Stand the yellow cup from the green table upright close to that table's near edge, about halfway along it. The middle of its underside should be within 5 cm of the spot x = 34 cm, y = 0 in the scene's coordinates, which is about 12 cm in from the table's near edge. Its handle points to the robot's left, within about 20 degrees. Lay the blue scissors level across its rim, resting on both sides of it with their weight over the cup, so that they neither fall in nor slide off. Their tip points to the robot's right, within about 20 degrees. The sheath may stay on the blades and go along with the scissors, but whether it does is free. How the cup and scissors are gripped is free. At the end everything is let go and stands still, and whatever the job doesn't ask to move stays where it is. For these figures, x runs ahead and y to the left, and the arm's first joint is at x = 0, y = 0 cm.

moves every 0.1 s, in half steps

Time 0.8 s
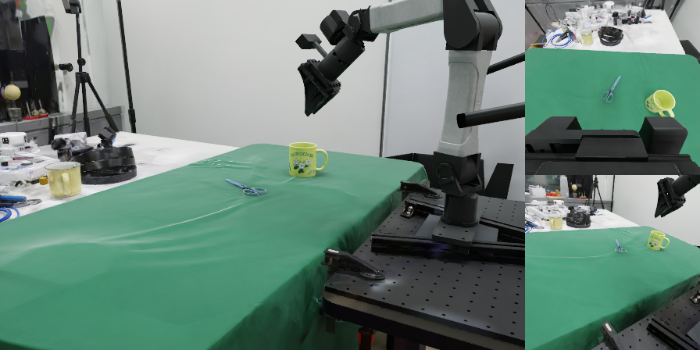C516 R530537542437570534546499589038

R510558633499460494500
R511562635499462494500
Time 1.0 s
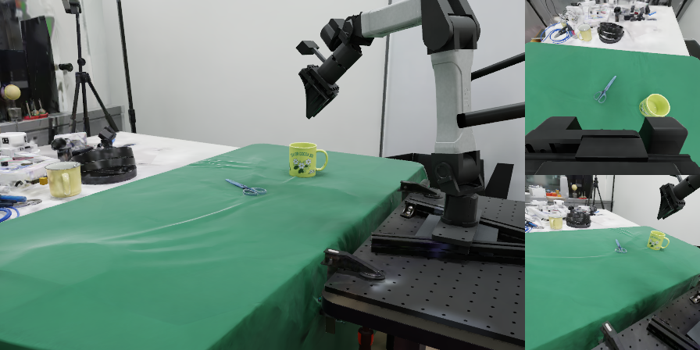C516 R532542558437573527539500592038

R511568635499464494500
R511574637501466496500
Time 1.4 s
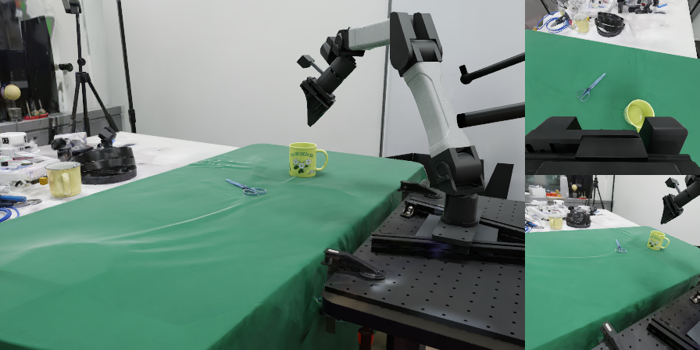C516 R535551580436575518528500596038

R505564581502476498500
R502552557504480499500
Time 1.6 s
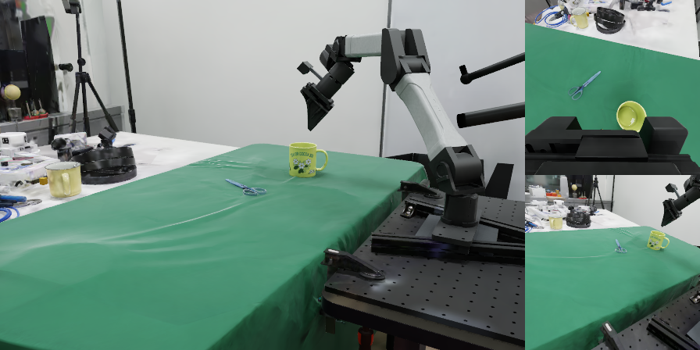C516 R536555588436575516523499597038

R502536526500486500500
R498526511500490502500
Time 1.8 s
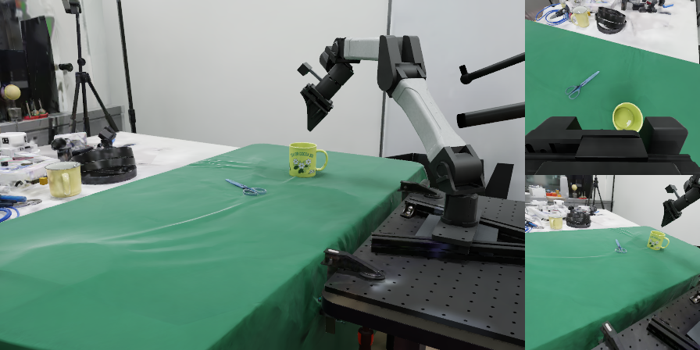C516 R536555590436575515520498598038

R500528502496492501500
R504532499494494499500
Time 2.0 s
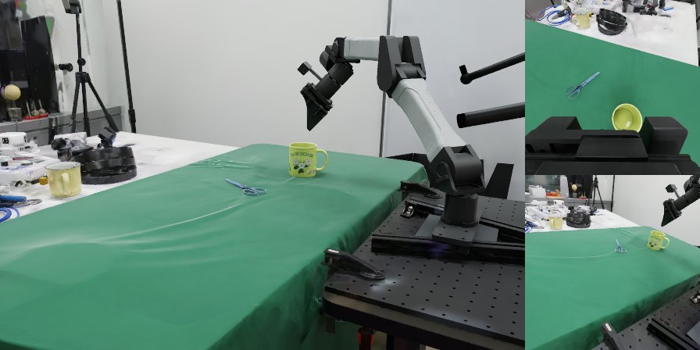C516 R535555590435574515519497598038

R504532499494496499500
R504536499493498497500
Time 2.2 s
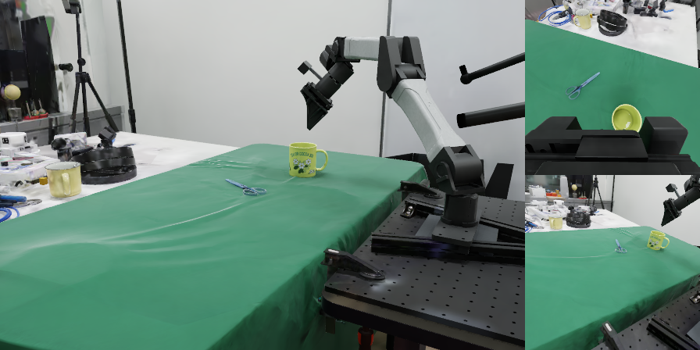C516 R535554590434574515519496598038

R505536497493498497500
R503530497493498497500
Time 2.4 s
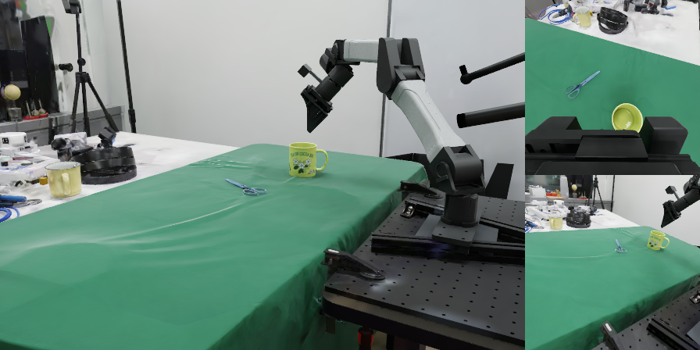C516 R535556590435574514518498598038

R503520495
R501512496
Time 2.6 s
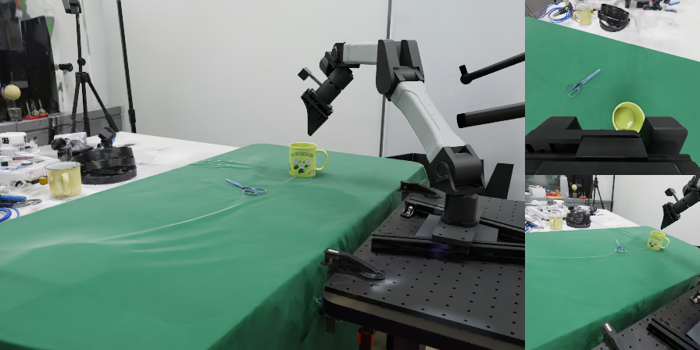C516 R536559590435575512518499598038

hold
R500496498
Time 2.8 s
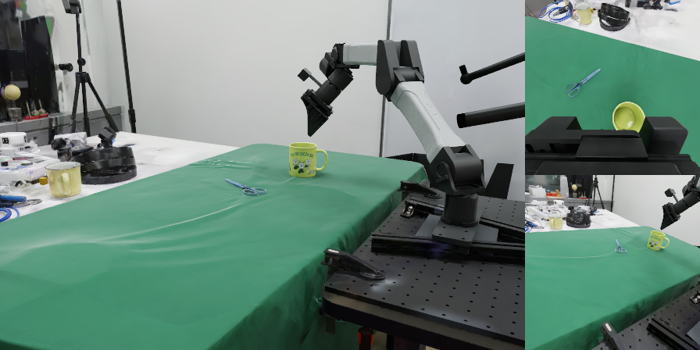C516 R536559590435575512517500598038

R500496498
R500496498
R500496500
